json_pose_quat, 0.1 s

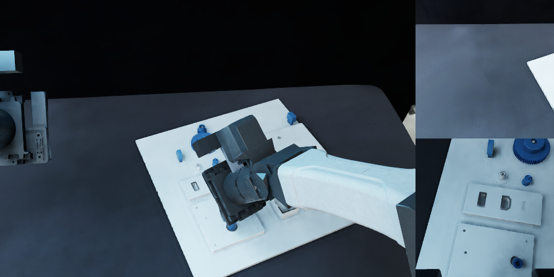R 307 -90 57, 50 26 -83, 46 -89 0, 27. L 338 243 220, 72 -3 -69, -3 -100 0, 74. Camera -119 3 709, 69 -8 -72, -10 -99 1
{"right": {"position": [0.307, -0.090, 0.057], "rotation": [0.072, -0.928, -0.227, -0.286], "gripper": 0.027}, "left": {"position": [0.338, 0.243, 0.220], "rotation": [0.008, 0.919, -0.014, 0.394], "gripper": 0.074}}

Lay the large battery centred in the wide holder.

{"right": {"position": [0.309, -0.099, 0.104], "rotation": [0.064, -0.941, -0.183, -0.276]}}
